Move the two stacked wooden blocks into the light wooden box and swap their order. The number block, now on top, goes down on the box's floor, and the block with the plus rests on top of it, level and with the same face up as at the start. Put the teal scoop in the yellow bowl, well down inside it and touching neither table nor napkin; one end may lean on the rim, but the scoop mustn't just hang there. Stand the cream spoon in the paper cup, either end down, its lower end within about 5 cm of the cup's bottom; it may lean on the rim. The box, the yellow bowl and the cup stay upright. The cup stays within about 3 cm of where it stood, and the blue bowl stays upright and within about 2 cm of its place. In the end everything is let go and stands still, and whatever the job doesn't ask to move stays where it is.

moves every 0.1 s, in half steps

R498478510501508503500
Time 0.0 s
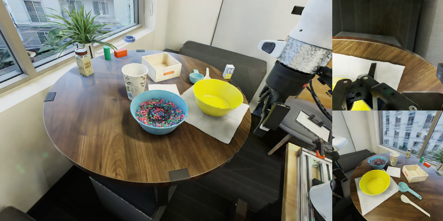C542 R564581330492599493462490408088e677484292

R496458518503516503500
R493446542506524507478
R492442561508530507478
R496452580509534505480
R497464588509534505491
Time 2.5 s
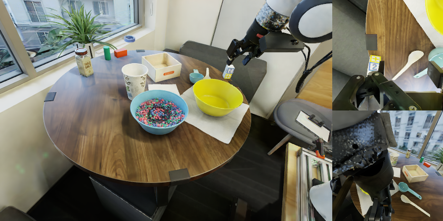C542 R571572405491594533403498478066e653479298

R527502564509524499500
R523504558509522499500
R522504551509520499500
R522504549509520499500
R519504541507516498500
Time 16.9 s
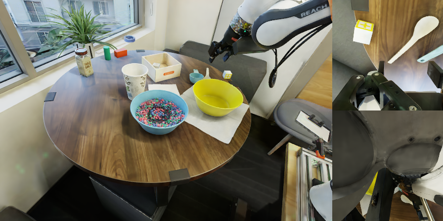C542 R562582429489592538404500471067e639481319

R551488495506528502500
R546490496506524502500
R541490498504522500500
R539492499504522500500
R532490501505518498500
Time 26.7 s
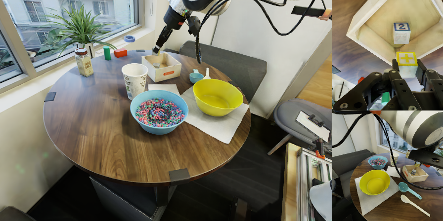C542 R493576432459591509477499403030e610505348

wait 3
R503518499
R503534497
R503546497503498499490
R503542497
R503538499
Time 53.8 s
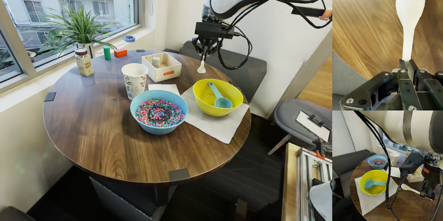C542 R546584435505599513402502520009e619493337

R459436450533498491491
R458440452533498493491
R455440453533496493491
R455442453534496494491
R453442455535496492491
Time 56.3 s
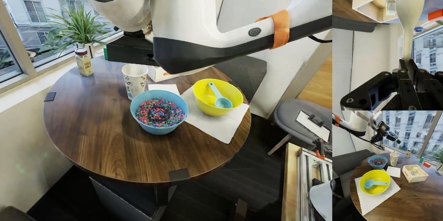C542 R485543391508545589400501509009e597498312

R460466494524506498491
R464468493520504497491
R472478496520504499491
R481486499518506498491
R488490504518506498491
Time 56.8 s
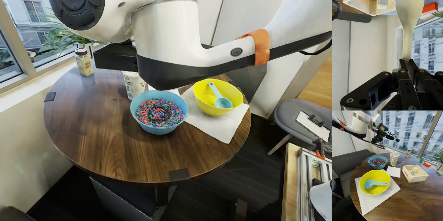C542 R479543388508537593400501508009e592503310

R490492505515506499491
R490492505515506499491
R492490504515506499491
R492490504515506499491
R496486505513506499491
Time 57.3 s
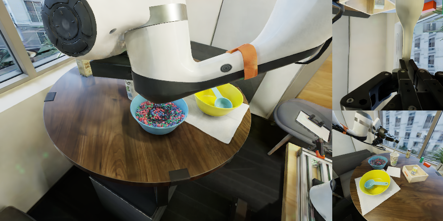C542 R477545387508533594400501508009e589506309

R499482508511506500491
R503478510509506499491
R505476510509506499491
R505476510509506499491
R505478510509504499491
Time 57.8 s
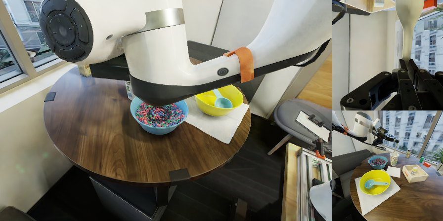C542 R477544387509530595400501509009e588507309

R502484507506504500491
R500492504
R499496502
hold
hold
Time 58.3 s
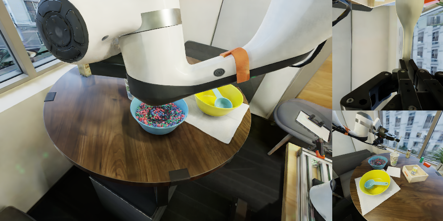C542 R477543388510528595401500511009e588508309

hold
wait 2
R503522499498500499491
R503544499496500500491
R503568499494500500491
R504586500491498501491
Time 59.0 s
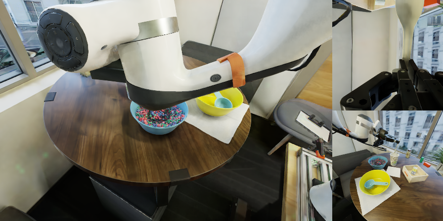C542 R476547388511528595401501511009e587509309

R504594500491498501491
R504594501489498502491
R504572501489498502491
R504564501489496502491
R504556501488496504491
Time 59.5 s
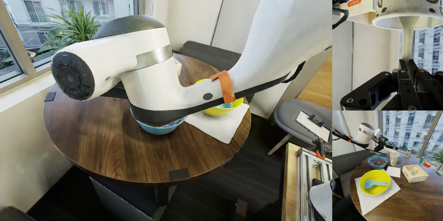C542 R476559388512529595401501512009e584512309

R504554500488496504491
R504550500489498502491
R505546498489498502491
R503542497490498503491
R503540499490498503491
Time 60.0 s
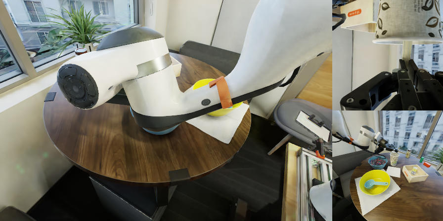C542 R477565388511530595401501512009e584513309

R504536500490498503491
R504534500490496503491
R504534500490496503491
R504530500490498503491
R504524500490498503491
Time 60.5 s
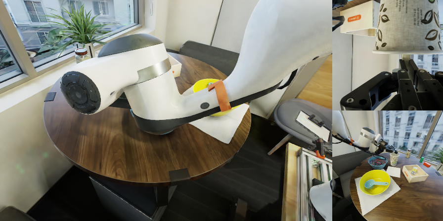C542 R477568388511531595401501511009e583513309

R504520500490498503491
R504518500490498503491
R503518499490498503491
R503518497491498501491
R505514498493498502491
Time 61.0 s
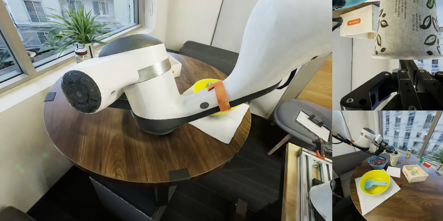C542 R476570388511533594401501511009e583513310

R505508498
R507502498
R507496498
R505494498
R505494498
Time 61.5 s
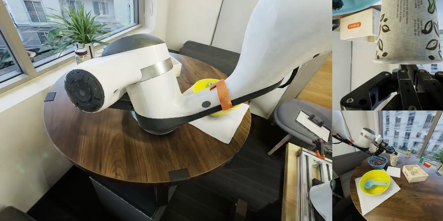C542 R477571388510534593401500511009e584513310

R503496499
hold
hold
hold
hold
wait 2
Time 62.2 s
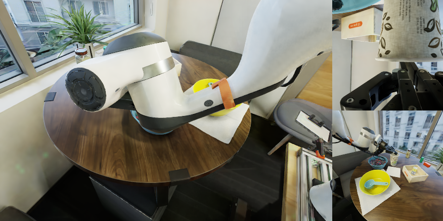C542 R477570388510535593401501510009e585512310

R497500501500500500523
R497502501500500500523
R497500501500500500523
R497500501500500500514
R496486482500500500505
